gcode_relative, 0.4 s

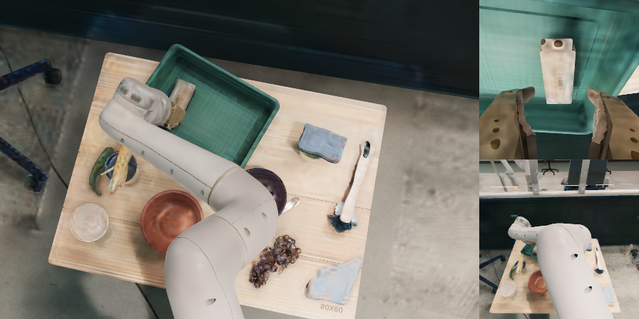R 756 156 113, 30 -9 -95, 27 96 -1, 77. Camera 378 -79 1407, 21 3 -98, 15 -99 1

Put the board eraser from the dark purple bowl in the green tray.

G91 G1 X-7.6 Y1.9 Z25.1 A0.0 B0.0 C0.0 S77.8
